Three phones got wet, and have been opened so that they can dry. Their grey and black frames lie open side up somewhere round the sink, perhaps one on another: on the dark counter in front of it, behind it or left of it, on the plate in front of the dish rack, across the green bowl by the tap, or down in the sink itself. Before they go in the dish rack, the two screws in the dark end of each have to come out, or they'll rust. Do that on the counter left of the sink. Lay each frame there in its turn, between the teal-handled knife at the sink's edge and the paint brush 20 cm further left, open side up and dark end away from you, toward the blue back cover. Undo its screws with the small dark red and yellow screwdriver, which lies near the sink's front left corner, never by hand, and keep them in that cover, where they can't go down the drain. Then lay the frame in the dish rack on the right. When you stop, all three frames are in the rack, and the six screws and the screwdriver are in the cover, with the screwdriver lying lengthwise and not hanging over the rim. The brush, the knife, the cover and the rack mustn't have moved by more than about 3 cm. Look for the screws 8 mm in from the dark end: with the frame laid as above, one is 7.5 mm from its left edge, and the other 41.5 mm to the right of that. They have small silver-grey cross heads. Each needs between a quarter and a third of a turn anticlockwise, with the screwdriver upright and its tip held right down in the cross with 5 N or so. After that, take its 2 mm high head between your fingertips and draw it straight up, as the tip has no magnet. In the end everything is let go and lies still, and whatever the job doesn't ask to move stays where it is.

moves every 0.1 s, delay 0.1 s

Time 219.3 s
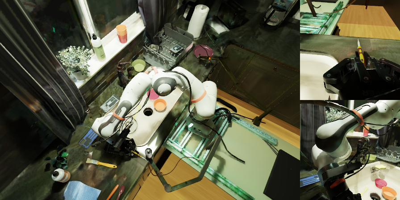C559 R478793320575553460452501412019e515690395

hold
hold
R500501500499500499519
R500501499499500499519
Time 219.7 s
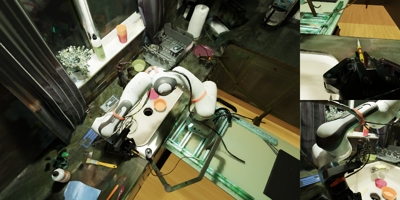C559 R478793321574553460451501413019e515689395

R499501499499500499519
R499501498499500500512
R500501498
R499501498
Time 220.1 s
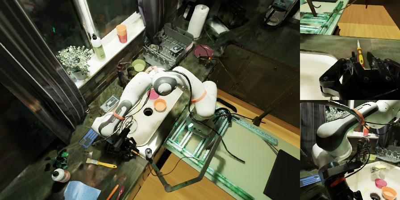C559 R478793321574553460451501413038e515689395

R499501498
R499501498
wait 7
R493486501500499503500
R487472501501499505500
R475474503503497512500
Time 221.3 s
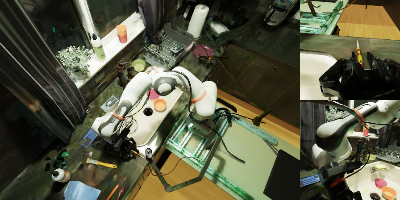C559 R477792320573554459451499413038e515689395

R467479507506496518500
R462488510509494522500
R460496512511493525500
R459500511512492525500
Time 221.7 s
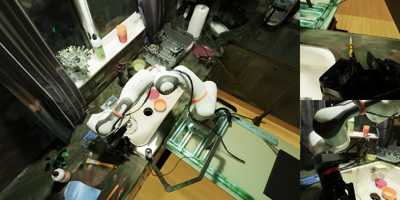C559 R465787320563567461453493412038e517685393

R458502511512491525500
R457503513512491525500
R456504514513491525500
R455503515513491525500
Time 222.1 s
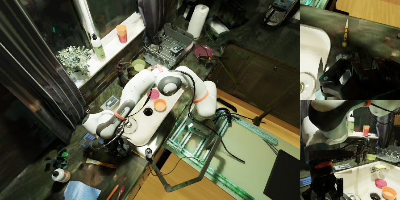C559 R452788321547583470460490409038e519682389

R455503515514491524500
R455502515514491524478
R456501514514491523478
R469500512511493517480
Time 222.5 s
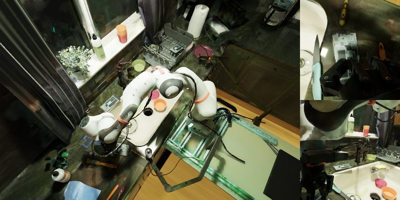C559 R439790323528594481468491406025e520681385

R472499512511493515491
R474499512510494514500
R474498512510495514500
R478498511510495512500
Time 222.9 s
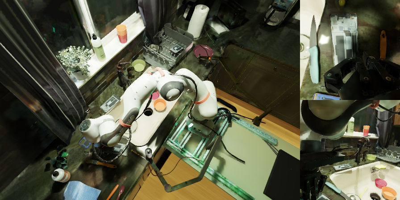C559 R431791324516598488474493404016e520680382

R482497510509496511500
R484496509509497509500
R486496509508498508500
R487495509508498508500
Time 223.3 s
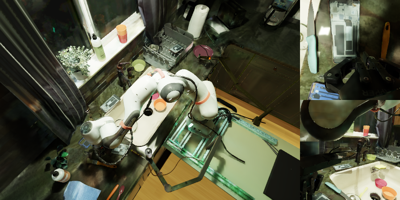C559 R427792324509599493478495403016e520681380

R489495508507499507500
R490495508507499506500
R490495508507499506500
R492495507507499505500
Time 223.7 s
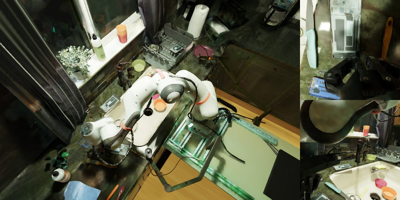C559 R424792325505600495480496402016e520681379

R494495507506500504500
R496495506505500504500
R496496506505500503500
R497496507505500503500
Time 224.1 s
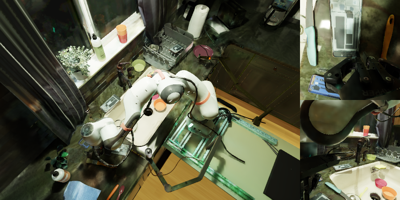C559 R423792325503600496481497402016e520681379

R498496507505500503500
R498496505504501502500
R500496503503501502500
R501497502
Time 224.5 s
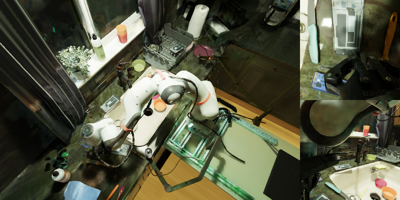C559 R422791326501600500480500402016e520680378

R502499502
R503501502
R503502502
R503502502
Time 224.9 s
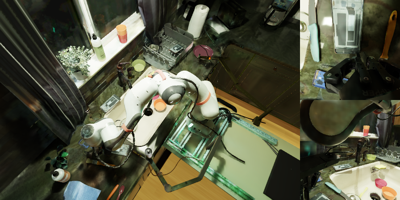C559 R422791326500600501480501402016e521680377

R503501501
hold
hold
hold
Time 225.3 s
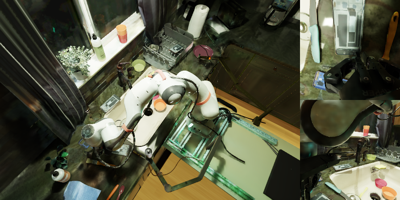C559 R423791327501600501480501402016e521680377

hold
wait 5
R500500498
R500503498499499499506
R500506497499499499506
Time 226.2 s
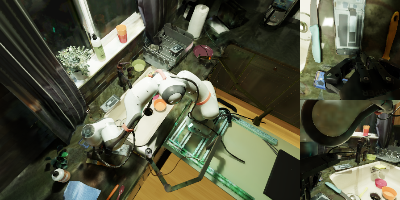C559 R423791327500600501480501402017e521679378

R500509497499499499505
R500510497
R499510497
R498511497
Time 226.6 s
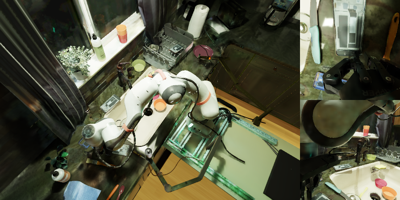C559 R424792327501600501480501402022e521679378

R497510498
R496509498
R496508498
R496507498
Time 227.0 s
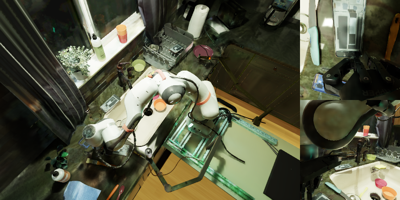C559 R424793327501600501480501402022e521680378

R496506498
R496506498
R496505498
R496504499
R495502499
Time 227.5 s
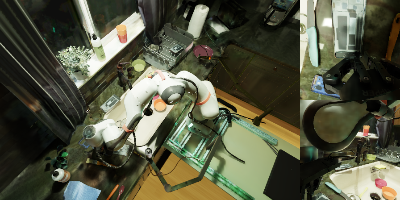C559 R424795326501600500480500402022e520680378

R495500499
R496499499
R498499500
hold
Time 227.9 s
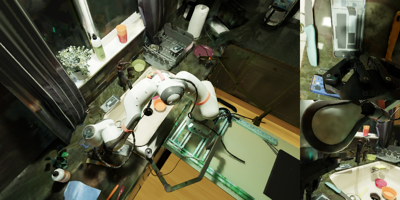C559 R423795326501600500480500402022e520681378

hold
hold
hold
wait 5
R501499500501500500478
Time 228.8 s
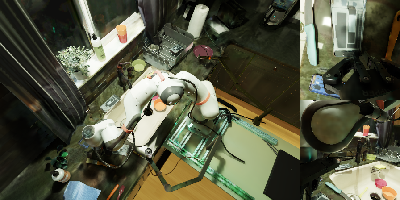C559 R423795326501600500481500402022e520681378

R501499500500500500478
R500499500500500500481
R500499500500501500491
hold
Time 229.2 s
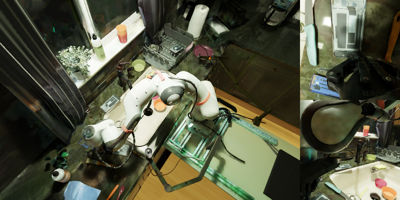C559 R423795326501600500481500402004e520681378

hold
R500497500
R500495500
R500493500
R501490500
R501488500
R502487500
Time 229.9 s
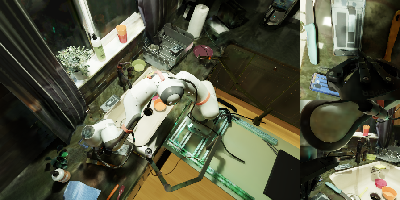C559 R422794326501600500481500402004e520681377

R503489500
R503492500
R504494500
R504496500
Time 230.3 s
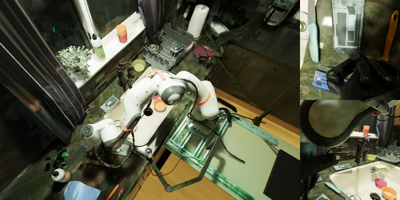C559 R422792326501600500481501402004e520681377

R504496500
R504496500
R504496500
R504497500
R504499500
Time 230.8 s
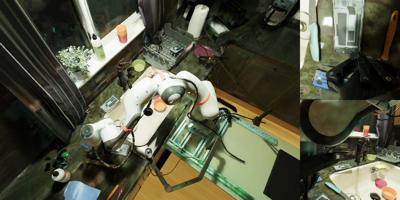C559 R422791326501600501481501402004e521680377

R504500500
R504501500
R503501500
R502501501
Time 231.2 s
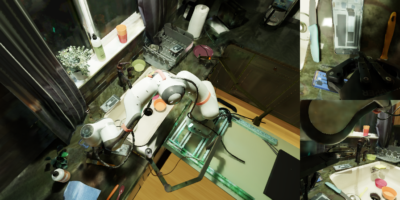C559 R423791326501600500480500402004e521680377

hold
hold
hold
R498500501
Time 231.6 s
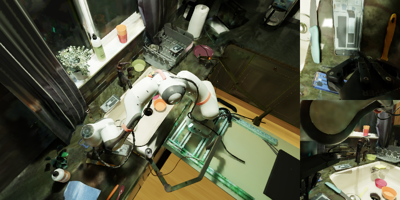C559 R423791326502600500480501402004e521679378

R498500500
R498501500
R498501499
R498501499
R498501499
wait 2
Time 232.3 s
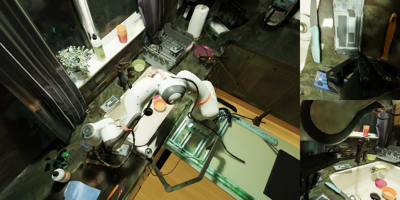C559 R423790326501600500480500402004e521679378

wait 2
R492501512500503501496
R485501525500506501496
R479501536500509502496
R475500541500511502496
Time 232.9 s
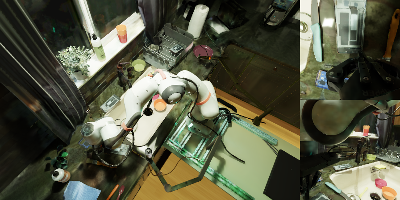C559 R420791332500600500476500403004e521679379

R473499541500512502496
R472498538499512502496
R471498535499512502496
R470499534499512501496
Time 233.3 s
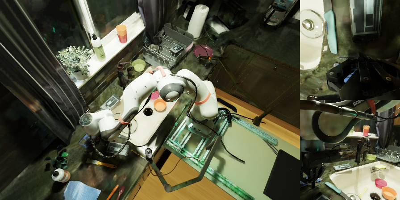C559 R414790346498600500465500406004e520680383

R469501534499512501496
R468503534499512501496
R470505533499511501496
R472505529499510500496
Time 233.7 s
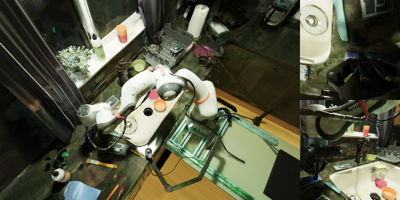C559 R407790357495600500454498411004e519682386

R476505523499508500496
R482505513499505499496
R485506509499504499496
R487507507499504499496
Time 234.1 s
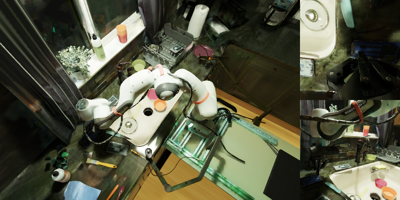C559 R402790364494600500448496415004e517684388

R488507508499504499496
R489507508500504498496
R489507507500503498496
R491509504
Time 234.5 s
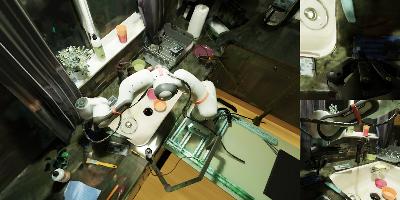C559 R400791367493600500445496416004e516686389

R493511501
R495510500
R496509499
R496508499
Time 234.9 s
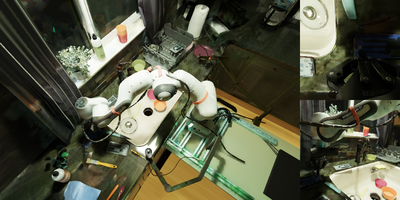C559 R399793368493600499445496417004e515688389

R496506499
R496505499
R495504499
R495504499
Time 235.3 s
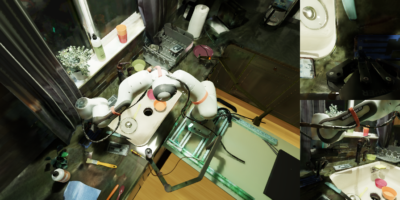C559 R399794368494600499445496417004e515689389

R496503499500501499514
R496502498500501499509
R497500498500500500509
R498499498
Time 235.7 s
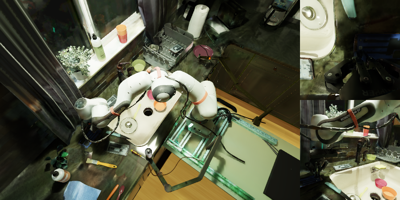C559 R398795368495600499444497417013e514690388

hold
hold
R502499501
R502499502
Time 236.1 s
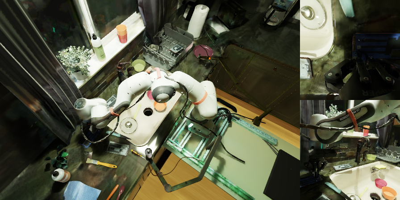C559 R398795367495600499444496417013e514690388

R502500502
R502500502
R502500502
R502500501
R502500501
R502500501
R502500501
R510494492500497499500
R518488483501493499500
R527486473501489498500
R533486466501486498500
R537488464502485498500
R539491465502485498500
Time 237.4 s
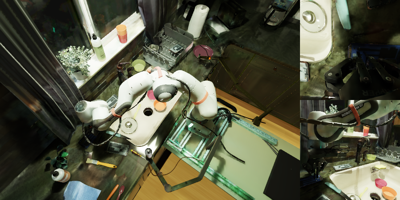C559 R405792358497600498452497412013e516686386

R539494466502484499500
R536495469502484500500
R526496479502488501500
R522496482502489501500
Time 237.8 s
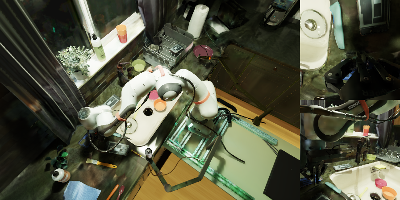C559 R415792348501600499464499407013e520681384

R519497484502490502500
R517497484501490502500
R514497485501491502500
R511496487501492502500
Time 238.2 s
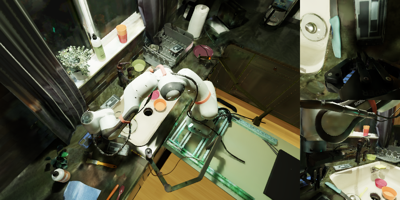C559 R421792343502600499470500405013e522678383

R508496489501492502500
R507496491501493503500
R506496491501494503500
R505496492501494503500
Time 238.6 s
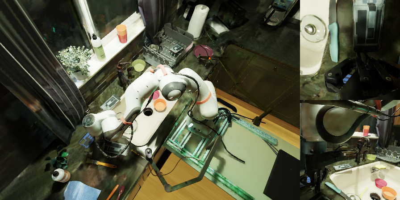C559 R423792340503600499474500403013e523677382

R504496492501494503500
R504496492500494503500
R502496494500495503500
R500496496500496503500
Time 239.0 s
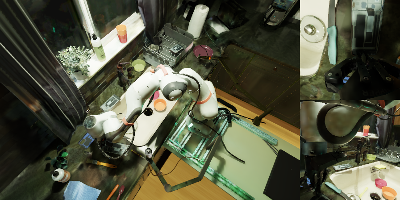C559 R425792338503600500477500403013e523676382

R499496497501497503500
R498496498501497503500
R498496498500497503500
R498496498500497503500
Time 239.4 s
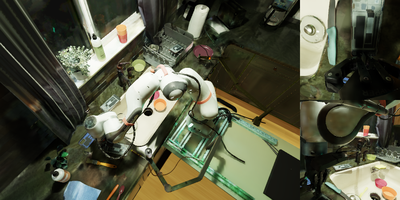C559 R425792338503600500478500402013e524675382

R498496498500498502500
R499497499
R500498499
hold
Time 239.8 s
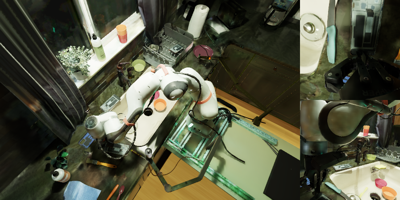C559 R425791338501600500480500402013e524675382

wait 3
R499503500
R499506500
R499509500
R498509500
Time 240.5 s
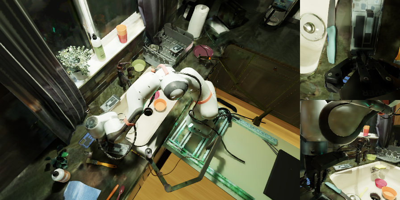C559 R425792338501600500480500402013e524675382

R498510501
R497510501
R496510501
R496509501
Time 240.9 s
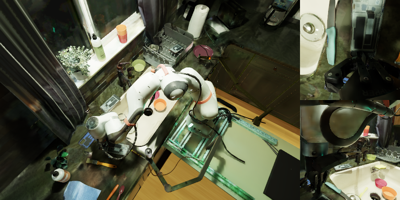C559 R426793338501600500480500402013e524675382

R495508501
R495507501
R495507501
R495506501
R495506500
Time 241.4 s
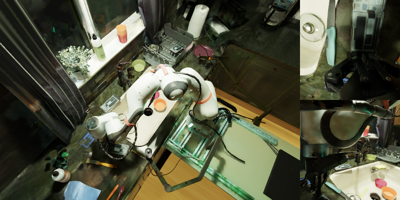C559 R426794338501600500480500402013e524675382

R496504499
R496502499
R496499499
R496498499
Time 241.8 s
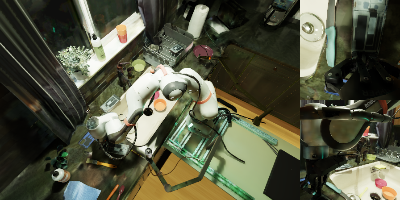C559 R425795338501600500480500402013e523676382

R498499499
hold
hold
hold
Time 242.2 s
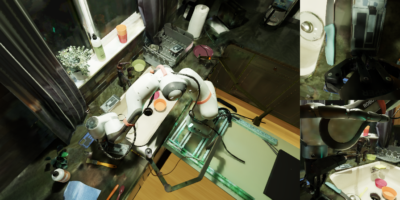C559 R425795338500600499480499402013e523676382

R502500499
hold
hold
hold
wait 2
